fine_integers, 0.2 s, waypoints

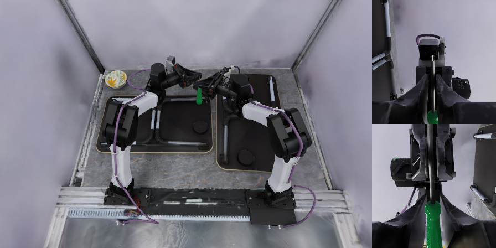R 436 7 245, 50 87 -3, -5 -1 -100, 17. L 494 0 241, 50 -87 -3, 4 -2 100, 10. Camera -134 17 944, 47 4 -88, 2 -100 -3
43571,726,24458,-15486,4468,-3785,1703,49439,3,24086,15597,4347,3834,954

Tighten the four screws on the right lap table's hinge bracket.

43557,728,24734,-15443,4348,-3775,0,49434,-48,23889,15669,4455,3792,4984
